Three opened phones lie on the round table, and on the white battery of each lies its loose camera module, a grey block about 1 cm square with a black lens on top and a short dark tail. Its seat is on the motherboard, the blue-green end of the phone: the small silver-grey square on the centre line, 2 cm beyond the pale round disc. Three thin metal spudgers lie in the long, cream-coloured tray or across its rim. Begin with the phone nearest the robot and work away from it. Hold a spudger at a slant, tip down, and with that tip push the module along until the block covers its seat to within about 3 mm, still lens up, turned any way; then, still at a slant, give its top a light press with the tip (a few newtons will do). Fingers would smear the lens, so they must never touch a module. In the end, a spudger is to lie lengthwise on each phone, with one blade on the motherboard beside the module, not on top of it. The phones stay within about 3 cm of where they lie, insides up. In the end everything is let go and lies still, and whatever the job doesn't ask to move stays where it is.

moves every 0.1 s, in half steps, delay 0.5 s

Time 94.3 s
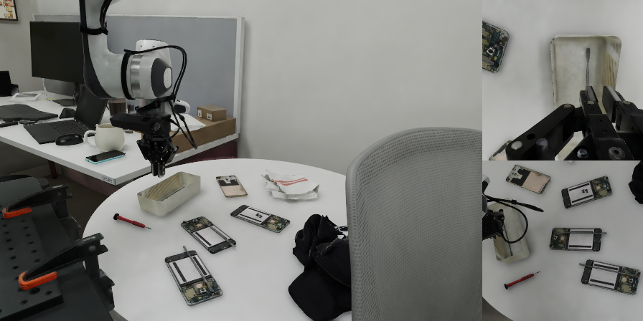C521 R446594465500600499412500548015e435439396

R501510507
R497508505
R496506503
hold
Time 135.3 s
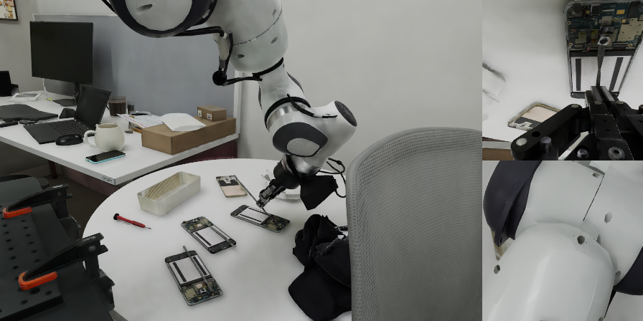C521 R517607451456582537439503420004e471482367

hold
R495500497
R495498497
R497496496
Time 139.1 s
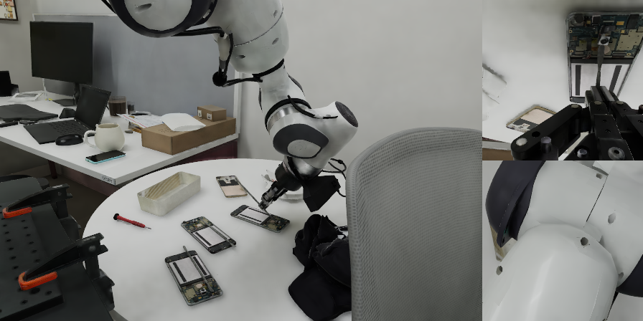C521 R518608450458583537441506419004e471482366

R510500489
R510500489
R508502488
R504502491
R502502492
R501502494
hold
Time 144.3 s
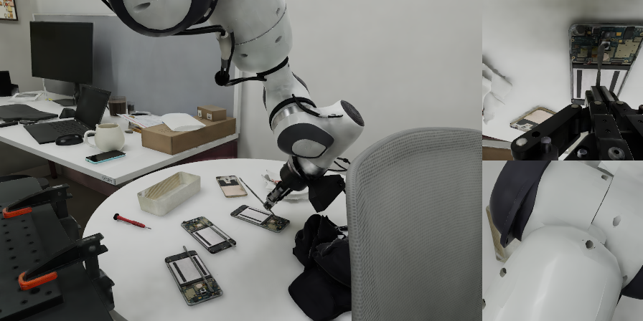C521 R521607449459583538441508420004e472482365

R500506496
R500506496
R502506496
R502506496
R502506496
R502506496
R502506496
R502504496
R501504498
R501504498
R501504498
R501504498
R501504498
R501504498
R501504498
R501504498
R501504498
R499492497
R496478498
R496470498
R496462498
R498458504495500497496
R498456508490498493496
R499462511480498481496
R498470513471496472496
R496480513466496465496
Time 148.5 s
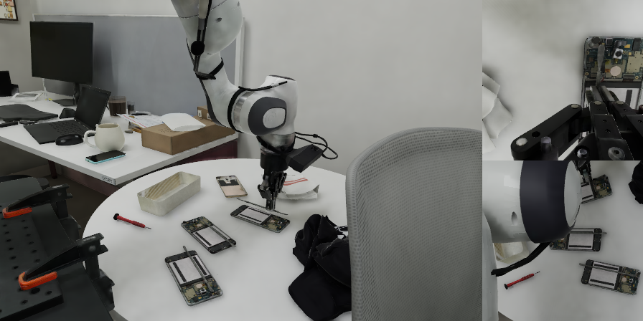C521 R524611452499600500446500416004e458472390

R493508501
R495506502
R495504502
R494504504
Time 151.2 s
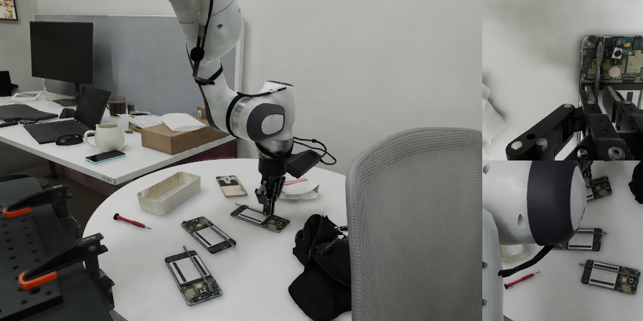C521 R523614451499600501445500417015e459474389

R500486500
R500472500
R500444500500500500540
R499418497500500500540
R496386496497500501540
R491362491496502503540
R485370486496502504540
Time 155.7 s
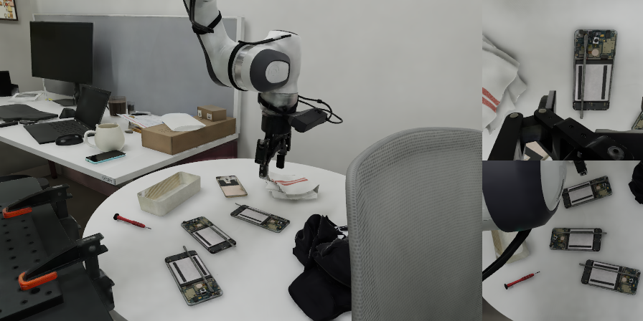C521 R523586451498600500445499417087e455452385

done
